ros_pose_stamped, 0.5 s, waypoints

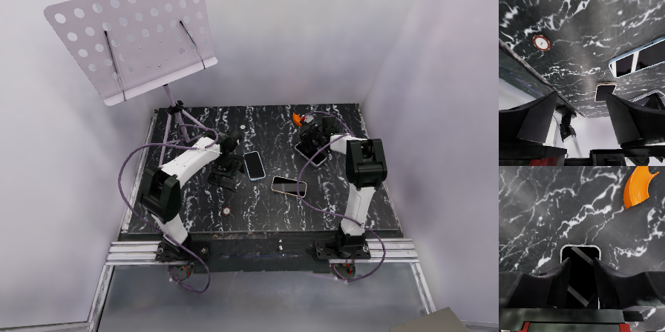R 492 -220 31, 58 48 -66, 65 -76 2, 43. L 247 94 128, -3 -5 -100, 94 -33 -2, 85. Camera -180 25 960, 51 2 -86, 0 -100 -2
right_pose: {position: {x: 0.4916, y: -0.2196, z: 0.0307}, orientation: {x: -0.852, y: -0.320, z: -0.391, w: 0.136}}
right_gripper: {position: 0.0425}
left_pose: {position: {x: 0.2473, y: 0.0938, z: 0.1282}, orientation: {x: 0.814, y: 0.580, z: -0.029, w: 0.011}}
left_gripper: {position: 0.0847}

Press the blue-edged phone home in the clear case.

right_pose: {position: {x: 0.4845, y: -0.2210, z: 0.0277}, orientation: {x: -0.867, y: -0.307, z: -0.370, w: 0.132}}
right_gripper: {position: 0.0421}
left_pose: {position: {x: 0.2473, y: 0.0937, z: 0.1283}, orientation: {x: 0.814, y: 0.580, z: -0.029, w: 0.011}}
left_gripper: {position: 0.0852}
